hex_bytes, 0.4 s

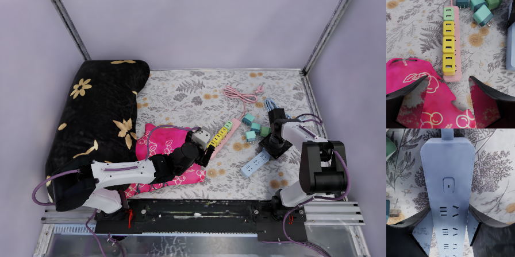R 307 936 423, 17 98 14, 62 0 -79, 44. L 30 816 401, 58 38 73, 78 2 -63, 61. Camera 952, -2 86 51, 100 2 0

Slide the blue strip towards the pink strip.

7FF80380C80A8007F2ACC800800800800800800490
